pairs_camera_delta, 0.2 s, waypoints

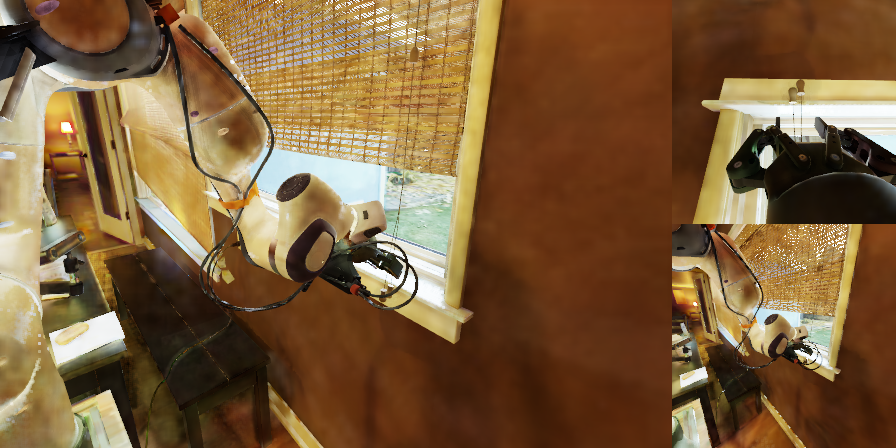R 119 106 774, 56 49 67, -65 -24 72, 65. Camera 386, 1 -95 -31

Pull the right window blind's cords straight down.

position x=-46 y=-28 z=-48 rotation rx=-0.3 ry=-0.3 rz=+0.1 grip=+23
